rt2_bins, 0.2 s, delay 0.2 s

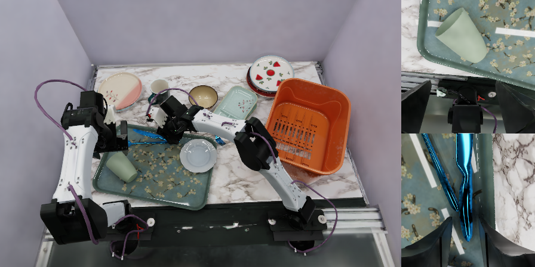R 336 159 29, 16 56 -82, 96 -27 0, 35. L 200 332 182, 25 4 -97, 14 -99 -1, 87. Camera -167 35 948, 49 0 -87, -1 -100 -1

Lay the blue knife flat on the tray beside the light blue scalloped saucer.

0 127 123 114 127 128 128 156 128 128 128 128 128 128 2
